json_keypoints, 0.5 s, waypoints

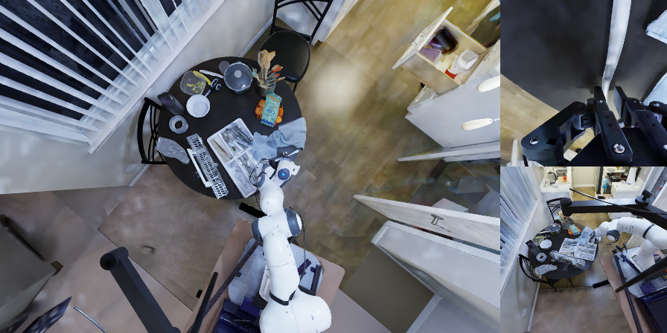R 634 193 22, 44 -4 -90, 62 73 27, 18. Camera 390 368 1441, 5 2 -100, 44 -90 0
{"arm": {"points": [581.9, 197.5, 129.8, 622.6, 179.2, 16.8, 646.2, 207.1, 27.1]}}

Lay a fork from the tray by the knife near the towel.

{"arm": {"points": [575.3, 200.9, 173.1, 614.9, 183.3, 59.6, 637.3, 212.3, 69.2]}}
